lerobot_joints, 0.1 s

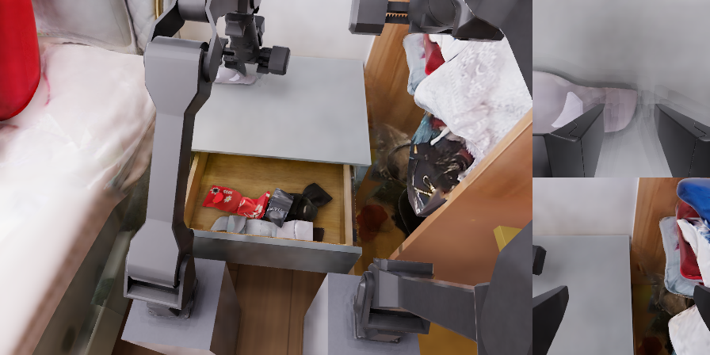R joints 1 70 74 -44 1 0, 353 -159 615, 77 -1 -64, -1 -100 1, 86. L joints -6 138 115 -48 1 2, 538 104 351, 32 -6 -95, -14 -99 1, 34. Camera -108 0 879, 55 6 -84, 11 -99 0
{"right_j1.pos": 0.7, "right_j2.pos": 69.7, "right_j3.pos": 73.6, "right_j4.pos": -43.8, "right_j5.pos": 1.0, "right_j6.pos": 0.4, "right_grip.pos": 100, "left_j1.pos": -5.6, "left_j2.pos": 138.3, "left_j3.pos": 114.6, "left_j4.pos": -47.8, "left_j5.pos": 1.4, "left_j6.pos": 2.0, "left_grip.pos": 39}

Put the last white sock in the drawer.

{"right_j1.pos": 0.7, "right_j2.pos": 69.7, "right_j3.pos": 73.6, "right_j4.pos": -43.8, "right_j5.pos": 1.0, "right_j6.pos": 0.4, "right_grip.pos": 100, "left_j1.pos": -5.6, "left_j2.pos": 138.8, "left_j3.pos": 114.2, "left_j4.pos": -46.8, "left_j5.pos": 1.3, "left_j6.pos": 1.8, "left_grip.pos": 39}
